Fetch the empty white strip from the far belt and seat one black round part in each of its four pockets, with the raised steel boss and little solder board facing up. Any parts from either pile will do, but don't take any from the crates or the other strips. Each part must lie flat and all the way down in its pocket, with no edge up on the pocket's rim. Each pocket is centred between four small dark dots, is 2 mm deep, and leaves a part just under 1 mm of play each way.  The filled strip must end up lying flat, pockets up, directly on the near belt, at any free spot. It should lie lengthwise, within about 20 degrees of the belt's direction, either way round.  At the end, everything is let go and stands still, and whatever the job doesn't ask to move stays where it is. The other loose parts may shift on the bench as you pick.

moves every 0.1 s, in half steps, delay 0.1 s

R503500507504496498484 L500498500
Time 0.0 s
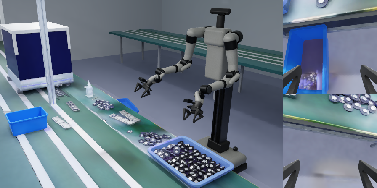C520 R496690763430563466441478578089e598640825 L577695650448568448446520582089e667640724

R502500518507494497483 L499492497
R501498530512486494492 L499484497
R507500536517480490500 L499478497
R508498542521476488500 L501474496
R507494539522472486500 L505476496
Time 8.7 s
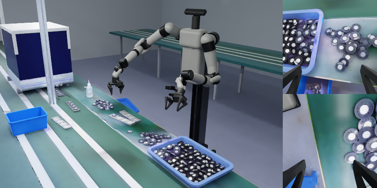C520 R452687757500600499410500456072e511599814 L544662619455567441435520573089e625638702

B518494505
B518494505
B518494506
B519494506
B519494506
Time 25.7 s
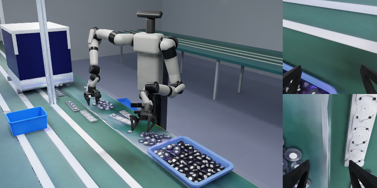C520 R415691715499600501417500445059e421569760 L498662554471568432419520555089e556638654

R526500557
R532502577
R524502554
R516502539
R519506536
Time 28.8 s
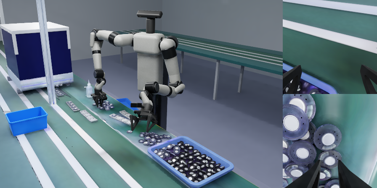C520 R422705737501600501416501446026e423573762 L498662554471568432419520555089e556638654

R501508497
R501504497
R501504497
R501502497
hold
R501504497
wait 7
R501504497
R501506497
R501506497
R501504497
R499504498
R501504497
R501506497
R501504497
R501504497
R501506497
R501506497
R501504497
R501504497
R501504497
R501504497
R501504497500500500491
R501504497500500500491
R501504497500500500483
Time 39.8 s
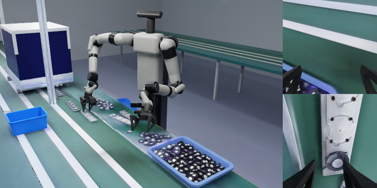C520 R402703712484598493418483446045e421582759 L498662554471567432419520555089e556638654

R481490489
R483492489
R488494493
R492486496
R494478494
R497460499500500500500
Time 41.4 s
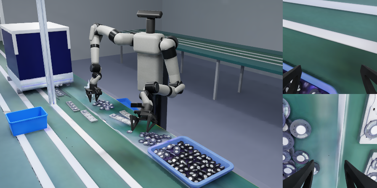C520 R415692734497600498417496445046e424562762 L498662554471567432419520555089e556638654

R527506549504500495500
R520508537
R519510536502500499500
R511508531
R502512521
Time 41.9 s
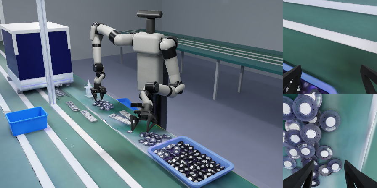C520 R422694742501600499416500445046e424561762 L498662554471567432419520555089e556638654

R498516511
R498518508
R502518503
R499512503
R497510502
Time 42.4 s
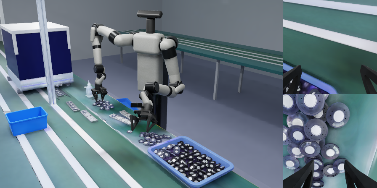C520 R422697745501600500416501446046e424564762 L498662554471567432419520555089e556638654

R496512501
R497512499
R494512499
R494508499
R493504500
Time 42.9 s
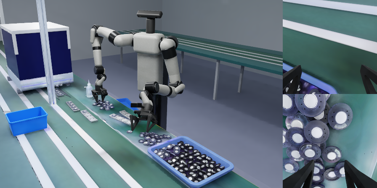C520 R423699744501600500416501446046e424566762 L498662554471567432419520555089e556638654

R494502502
R496502501
R494502502
R494502502
R496502501
hold
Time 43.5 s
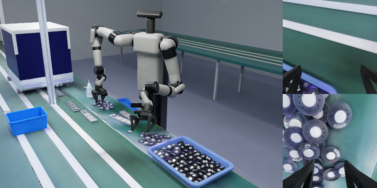C520 R422699745501600500416500445046e424566762 L498662554471567432419520555089e556638654

hold
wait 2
R498504501502500499491
R498508501502500499491
R501516504502500499485
R502518506501500497491
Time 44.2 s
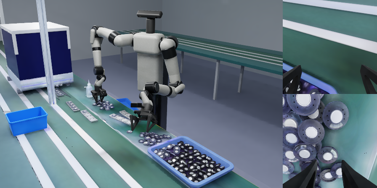C520 R421701744500600500416500445032e423568762 L498662554471567432419520555089e556638654

R503516505
R503514501
R506516498
R506512498
R504510499
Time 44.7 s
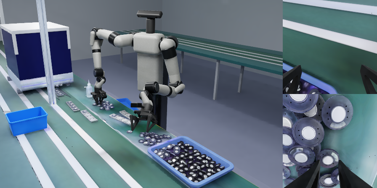C520 R421704745500600500416500445027e423571762 L498662554471567432419520555089e556638654

R503510498
R504506499
R506502498
R506502498
R506502498
R507500500
R506500498
R506500498
R506500501
R504500499
R504500499
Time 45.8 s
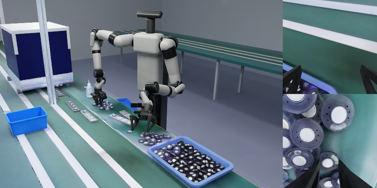C520 R420705745500600500416500445027e423572762 L498662554471567432419520555089e556638654

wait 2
R501502502
R501504502
hold
R503504498
R504504499
R504504499
R504504499
R504502499
R504502499
R503502498
hold
R503502501
hold
R503502498
hold
R504502499500500500491
R504502499500500500491
R502502499500500500483
R500502500500500500485
R499502498498500501488
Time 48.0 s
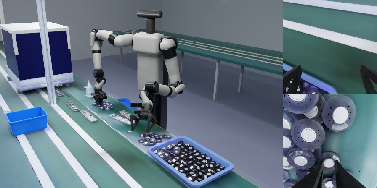C520 R421706745501600501416501445016e423572762 L498662554471567432419520555089e556638654

R501502497498500501489
R499502498498500501493
R501502497498500501493
R501502497498500501493
hold
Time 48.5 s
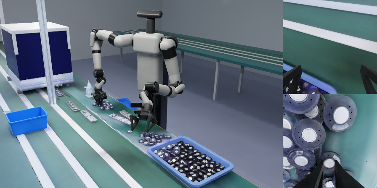C520 R421705745501600500416501445016e423571762 L498662554471567432419520555089e556638654

R499492496
R499482498
R493460493498500504490
R490442488499500506490
R466444467498502511490
R449456445497502514490
R461470449498502511490
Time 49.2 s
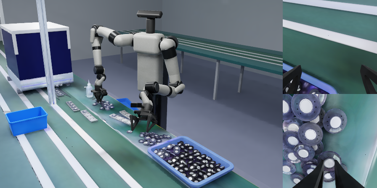C520 R421697740500600499417499445016e423566762 L498662554471567432419520555089e556638654

R461480442498502511490
R459490438498504511490
R459494424495502511490
R463492422494502509490
R462492424495502511490
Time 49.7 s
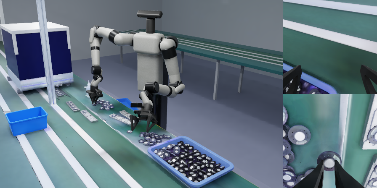C520 R413695725493600497416492446016e422568761 L498662554471567432419520555089e556638654

R460492428495502511490
R460494428495502511490
R458494429495502511490
R457494435496502512490
R459496441497502509490
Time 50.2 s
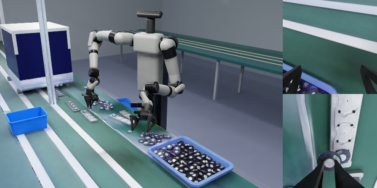C520 R406696708487599493416485447016e421577759 L498662554471567432419520555089e556638654

R466498448499502506490
R467498457500502507490
R474496472500500507490
R483504485
R482510495
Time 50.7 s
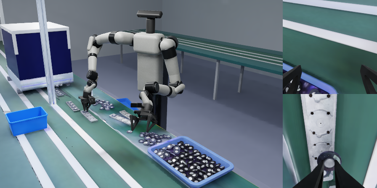C520 R403697699486599492417484447016e420584757 L498662554471567432419520555089e556638654

R485512495
R486504497
R492504506
R494504509
R495504511
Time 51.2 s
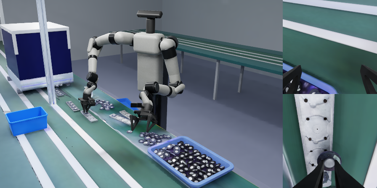C520 R403700697486599492417483447016e420587756 L498662554471567432419520555089e556638654

R497504509
R494504506499502506490
R493500504
R491498504
R487494502
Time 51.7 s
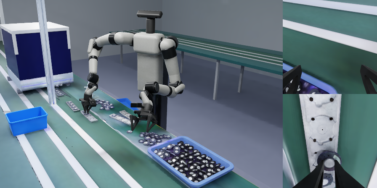C520 R404701698485599492417483447016e420588756 L498662554471567432419520555089e556638654

R488494500
R487494502
R487494502
R491496501
R493496500
R496498501
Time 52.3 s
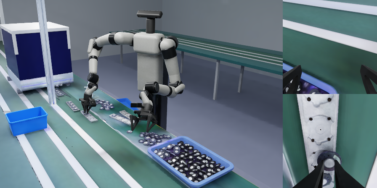C520 R404701698484598491417482447016e420588756 L498662554471567432419520555089e556638654

hold
hold
hold
R502504503
R504506507
R507508510
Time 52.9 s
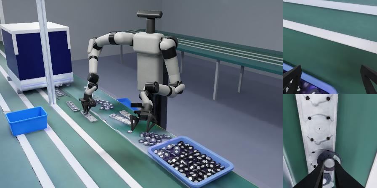C520 R403701698483598491417481448016e420588756 L498662554471567432419520555089e556638654

R508510512
R513510513
R512506511
R513504508
R513504508
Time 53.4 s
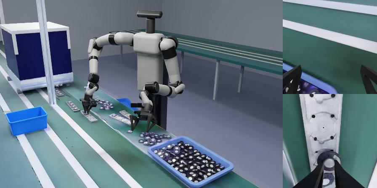C520 R404702700482598491417480448016e421588757 L498662554471567432419520555089e556638654

R516504506
R517502508
R516502506
R515502509
R513504506
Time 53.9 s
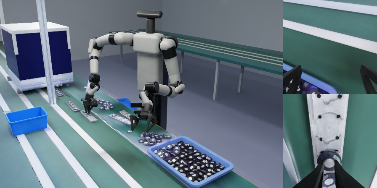C520 R406702700482598491417480448016e421588757 L498662554471567432419520555089e556638654

R512504507
R511504505
R511504505
R512504507
R511504505
R508504504
R508504504
R508504504
R507504503
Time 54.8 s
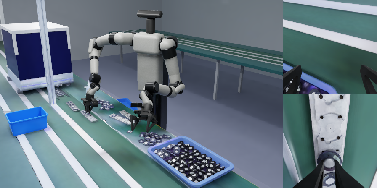C520 R406702700482598491417480448016e421588757 L498662554471567432419520555089e556638654

R505504504
R505504504
R505502504
R505502504
R504502502
R504504502
R504502502
R504502502
R504502502
R503502501
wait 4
R501502502502500499532
R501502502502500499532
R498500501500500500523
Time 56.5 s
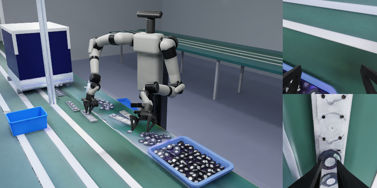C520 R408702701483598492417481447041e421588757 L498662554471567432419520555089e556638654

R492498498499502503505
R477488484497500507500
R482490488
R486490485496500505500
R488482489
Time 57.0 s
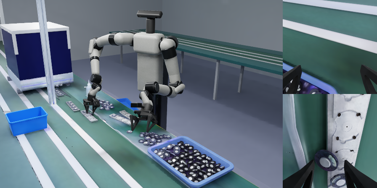C520 R409703703485599494416484448045e421587758 L498662554471567432419520555089e556638654

R491476494
R501460502500500500500
R501448516502500499500
R509454539503498498500
R522470562504498495500
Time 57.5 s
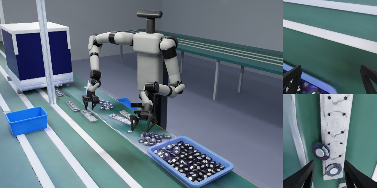C520 R409694704485599493417483447045e421579759 L498662554471567432419520555089e556638654

R524484558504500495500
R523492557504500495500
R530498560502500492500
R537500571503500491500
R535502575506500491500
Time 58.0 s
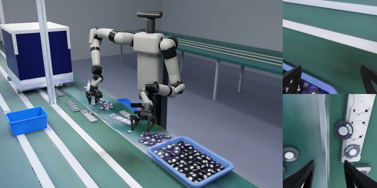C520 R416692719491599495416489446045e422568761 L498662554471567432419520555089e556638654

R536500572504498492500
R533500569504498492500
R535502571504498492500
R533502569503498493500
R531502568504500495500
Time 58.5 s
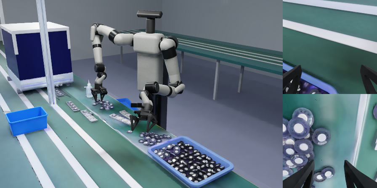C520 R425692734498600497416497445045e424562762 L498662554471567432419520555089e556638654

R525506563505500497500
R517510551
R515510545
R513508534501498497500
R508512523
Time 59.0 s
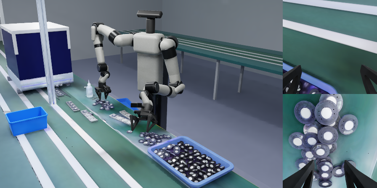C520 R430694745501600499416500445045e425561762 L498662554471567432419520555089e556638654

R503516515
R505518511
R506518506
R503512505
R501512504
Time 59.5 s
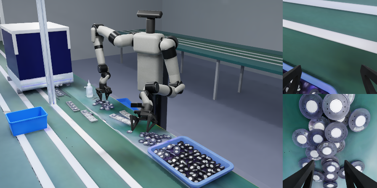C520 R430697748501600500416501445045e424564762 L498662554471567432419520555089e556638654

R499512503
R501512502
R501512502
R498508501
R498504501
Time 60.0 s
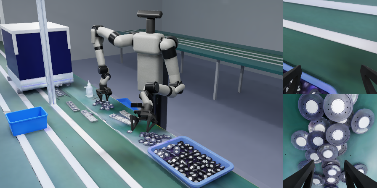C520 R431699748502600500416501445045e424566762 L498662554471567432419520555089e556638654

hold
hold
R498502504
hold
hold
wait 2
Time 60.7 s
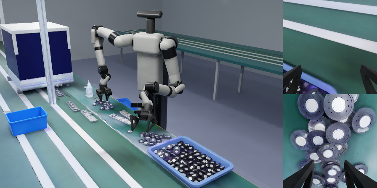C520 R430699748501600500417501445045e424566762 L498662554471567432419520555089e556638654

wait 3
R502502499500500500491
R504506499499500498491
R506508498498500497486
R506508498497500495491
R508510497497500495500
R509512499497500495500
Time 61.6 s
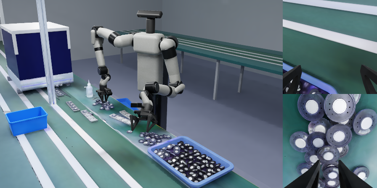C520 R431700748502600498417501445027e424568763 L498662554471567432419520555089e556638654

R511516498
R506516498
R506514498
R506512501
R504506502
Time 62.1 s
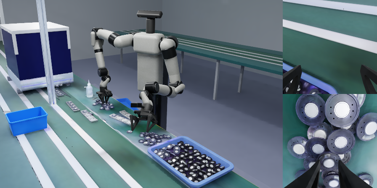C520 R432703748504600497417501445027e423570763 L498662554471567432419520555089e556638654

R503504501
R503504501
R503504501
R503504501
R503504501
R504504499
R503504501
R504504499
R504504499
R504504499
R503504501
R503504501
R504504499501500497491
R503504501501500497491
R503504501499500498484
R506504501501500497486
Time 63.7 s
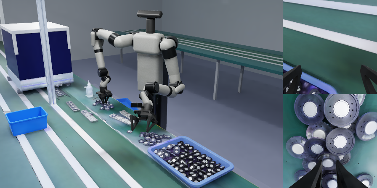C520 R431704748504600497417501445018e423570763 L498662554471567432419520555089e556638654

R504504499502500499488
R502502499500500500489
R503502498500500500493
R504504499502500499493
R503504498501500497493
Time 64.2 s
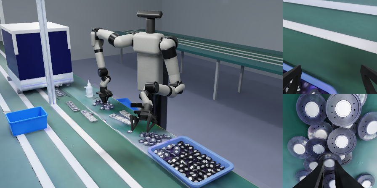C520 R432704748504600496417502445016e424570763 L498662554471567432419520555089e556638654

R503504498
R503492498
R502482499
R496462491500500500490
R492448481499502503490
R482456459501502504490
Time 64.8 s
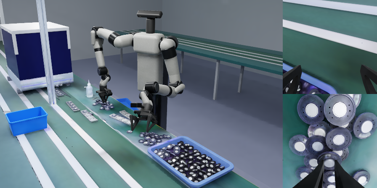C520 R431698745503600495417500444016e424567763 L498662554471567432419520555089e556638654

R475474444501502504490
R481484446499502503490
R478490438498502504490
R484496432499504503490
R480498422498504504490
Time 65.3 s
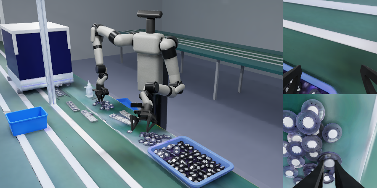C520 R423695734496600497416495445016e424565762 L498662554471567432419520555089e556638654

R480496422496502505490
R482496426498502504490
R485498426498504504490
R483498423496502505490
R484498424498502504490
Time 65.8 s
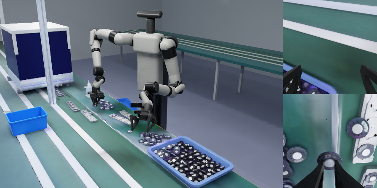C520 R416695715489599494416488447015e422573760 L498662554471567432419520555089e556638654

R480498427498502504490
R476498427499502506490
R474498431501502504490
R478498431498500504490
R480500437
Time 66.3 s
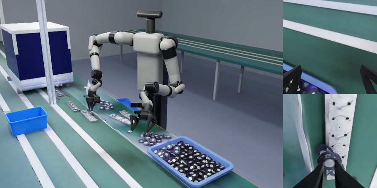C520 R410695698484598493416482448015e420584757 L498662554471567432419520555089e556638654

R485506448e496528472
R487504456e496522472
R492498469500500500490
R502508484
R505520497
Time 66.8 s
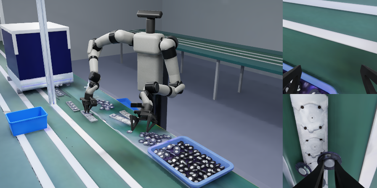C520 R407696688482598491417480448015e420590752 L498662554471567432419520555089e556638654

R506522498
R509514499
R513510506
R514510510
R517512511
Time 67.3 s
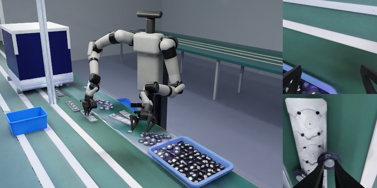C520 R407699687483598492417481448015e420593751 L498662554471567432419520555089e556638654

R517510508
R515508505
R512506504
R509504503
R507502503
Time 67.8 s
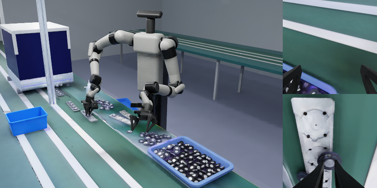C520 R409701688482598492416481449015e421594751 L498662554471567432419520555089e556638654

R506500501
R506500501
R504500502
hold
hold
hold
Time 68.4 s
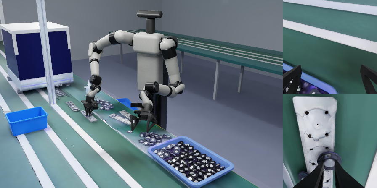C520 R409701689483598492416481448015e421595751 L498662554471567432419520555089e556638654

R506502501509502506490
R508504502519506511490
R517506493511502505490
R516504492
R510502501
R509504503
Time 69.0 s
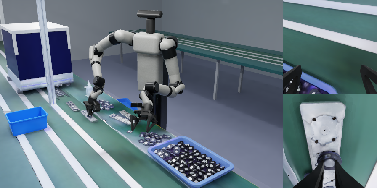C520 R412702689478597500416481449015e421598748 L498662554471567432419520555089e556638654

R512502504
R511502505
R512502507
R513502508
R515504509
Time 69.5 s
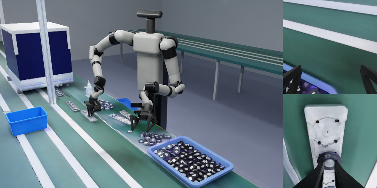C520 R413701688477597499417480448015e422599749 L498662554471567432419520555089e556638654

R517506511
R514506510
R514506510
R511506509
R508506509
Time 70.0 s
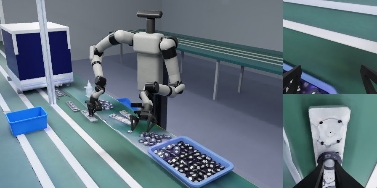C520 R414701689476597499417479448015e422599749 L498662554471567432419520555089e556638654

R508504509
R508504509
R506504506
R502504503
R502502503
